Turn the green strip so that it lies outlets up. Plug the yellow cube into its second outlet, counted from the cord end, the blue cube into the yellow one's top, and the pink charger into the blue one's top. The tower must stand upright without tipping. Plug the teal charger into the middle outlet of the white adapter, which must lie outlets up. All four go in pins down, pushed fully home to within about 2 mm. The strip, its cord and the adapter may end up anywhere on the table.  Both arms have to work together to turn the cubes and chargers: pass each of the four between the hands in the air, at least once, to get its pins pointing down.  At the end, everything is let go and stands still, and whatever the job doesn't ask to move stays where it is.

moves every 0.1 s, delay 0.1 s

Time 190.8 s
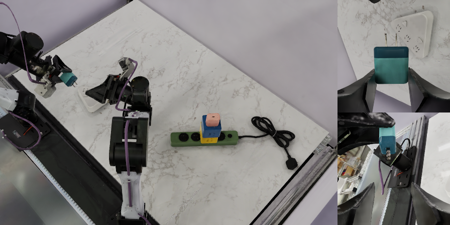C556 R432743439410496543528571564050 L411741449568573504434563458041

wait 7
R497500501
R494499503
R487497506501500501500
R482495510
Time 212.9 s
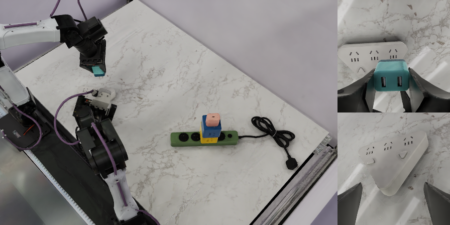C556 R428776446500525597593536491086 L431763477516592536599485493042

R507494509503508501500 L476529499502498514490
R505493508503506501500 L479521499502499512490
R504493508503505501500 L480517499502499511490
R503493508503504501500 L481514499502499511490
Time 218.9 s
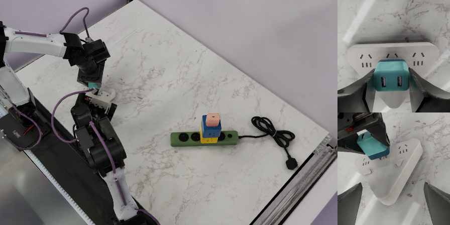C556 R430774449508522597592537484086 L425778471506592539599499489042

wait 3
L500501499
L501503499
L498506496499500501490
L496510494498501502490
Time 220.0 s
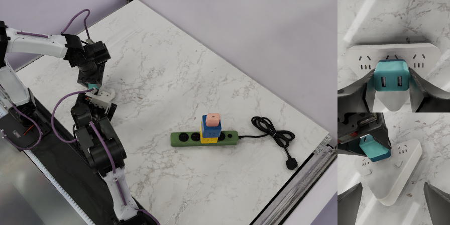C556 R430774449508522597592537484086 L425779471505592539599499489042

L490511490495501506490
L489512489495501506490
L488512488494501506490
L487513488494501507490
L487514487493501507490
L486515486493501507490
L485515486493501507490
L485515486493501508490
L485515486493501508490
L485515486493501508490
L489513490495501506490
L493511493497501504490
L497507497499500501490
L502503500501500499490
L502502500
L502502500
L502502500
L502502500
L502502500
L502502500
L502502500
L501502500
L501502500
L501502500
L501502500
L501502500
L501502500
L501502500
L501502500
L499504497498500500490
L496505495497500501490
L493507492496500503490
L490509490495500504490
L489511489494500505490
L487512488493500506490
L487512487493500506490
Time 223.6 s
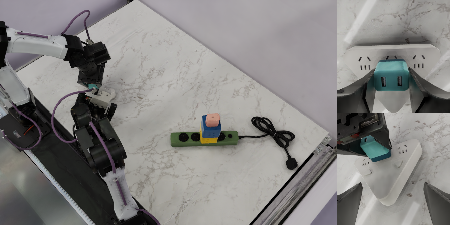C556 R430774449508522597592537484086 L425779471505592539599499489042

L486513486493500507490
L485514485492500507490
L484515485492501508490
L483515484491501508490
L483512485492501508490
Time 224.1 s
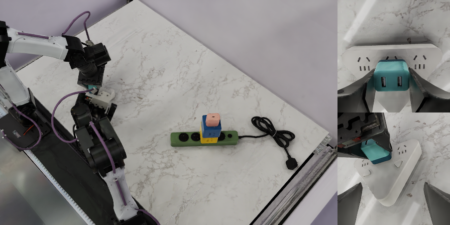C556 R430774449508522597592537484086 L425781470504592539599500490042

L482513484491501509490
L481514484491501509490
L481514484491501509490
L481514484491501510490
L481514484491501510490
L481514484491501510490
L483513486493501508490
L486512488494501507490
L492507494497501504490
L499502499499500501490
L501499500500500500490
L503497501500500498490
L503497501
L502498501
L502498501
L503498501
L502498501
L502498501
L502498501
L501498500
L500498500
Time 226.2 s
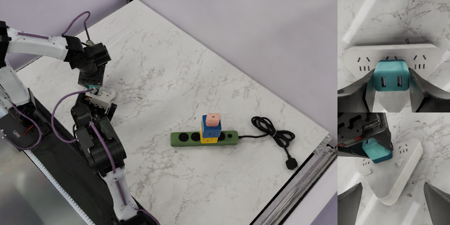C556 R430774449508522597592537484086 L426781471505592539599499489042

L500498499
L500498499
L500498499
L500498499
L500498499
L500498499
L500498499
L500498499
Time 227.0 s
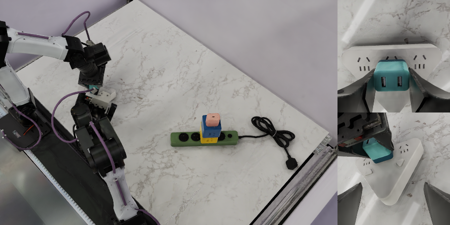C556 R430774449508522597592537484086 L426781470506592539599498489042

L499498500
L499498500
L499498501
L499498501
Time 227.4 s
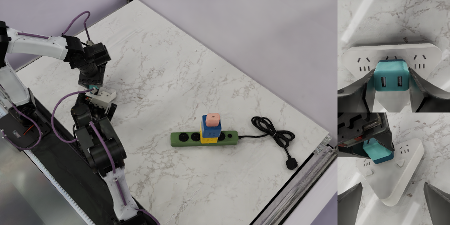C556 R430774449508522597592537484086 L426780470506592538599498489042

L499498501
L499498501501500501524
L499498501500500501524
L500497501500500500523
L501497502
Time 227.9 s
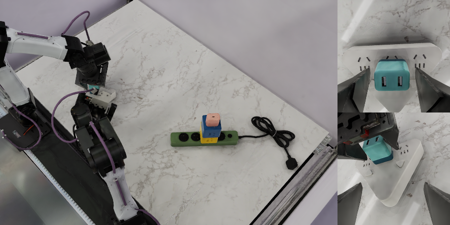C556 R430774449508522597592537484086 L426780470506592538599498489063

L499497501
L497498499500499502500
L493493496499499503500
L490488493499498504500
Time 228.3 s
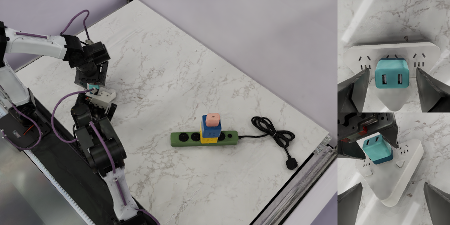C556 R430774449508522597592537484086 L425779470506592538599498489064

L491476490499499503500
L492467487499499503500
L495460486500499502500
L495458486
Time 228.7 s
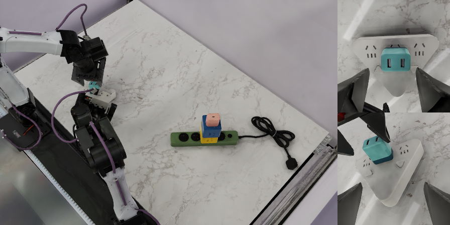C556 R430774449508522597592537484086 L424771468506592538599498489064

L495467490500499502500
L497475494501499502500
L496488496
L497495497
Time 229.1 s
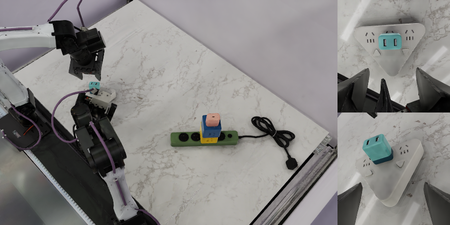C556 R430774449508522597592537484086 L425759466508592538599496488064

L498500499
L499502500
L500502500
L500503500
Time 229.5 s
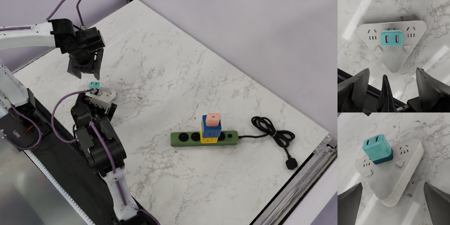C556 R430774449508522597592537484086 L425758465507592538599497488064

L501503501
L501502501
L501503501
L501503501
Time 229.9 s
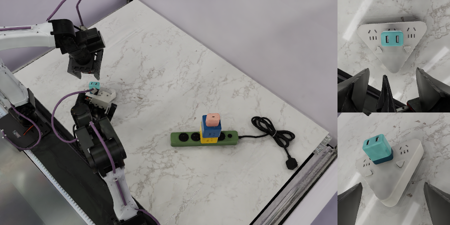C556 R430774449508522597592537484086 L425758465507592539599497489064

L500502500
hold
hold
hold
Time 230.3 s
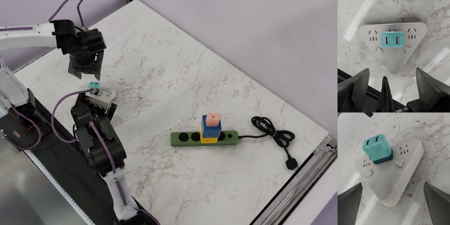C556 R430774449508522597592537484086 L425758465506592539599499489064

hold
hold
hold
hold
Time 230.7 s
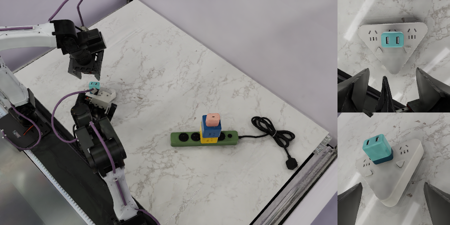C556 R430774449508522597592537484086 L425758465506592539599499489064

hold
hold
hold
hold
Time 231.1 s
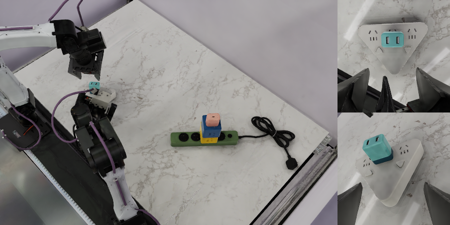C556 R430774449508522597592537484086 L425758465505592539599499489064

hold
hold
hold
hold
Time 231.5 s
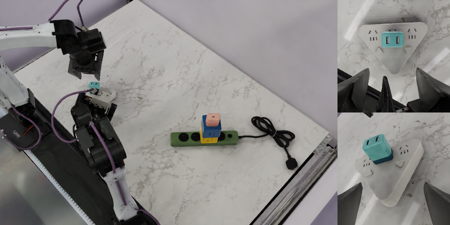C556 R430774449508522597592537484086 L425758465505592539599499489064

done
